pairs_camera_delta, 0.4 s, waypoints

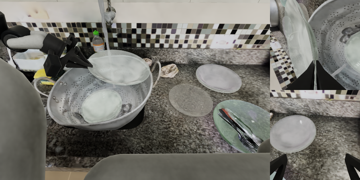R 575 -56 462, -8 -30 95, 100 -7 7, 89. L -153 -81 445, 75 40 52, -64 64 43, 2. Base. Camera 509, 0 -70 -72

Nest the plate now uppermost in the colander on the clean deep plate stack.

R: position x=+0 y=+0 z=+0 rotation rx=+0.0 ry=+0.0 rz=+0.1 | L: position x=+59 y=-13 z=-6 rotation rx=+0.5 ry=+0.3 rz=+0.0 grip=-2
